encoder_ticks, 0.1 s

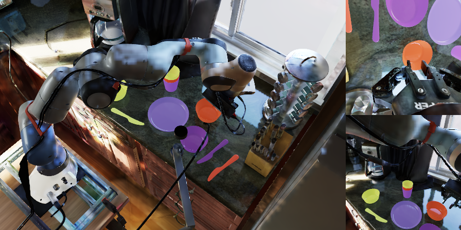R joints -28 35 -12 -76 20 103 -44, 587 -376 133, 3 23 -97, 2 97 23, 32. Camera -148 -750 1292, 42 35 -84, 65 -76 0
1728,2446,1908,1187,2274,3222,1550,32

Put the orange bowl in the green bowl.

1693,2567,1917,1333,2285,3167,1536,32
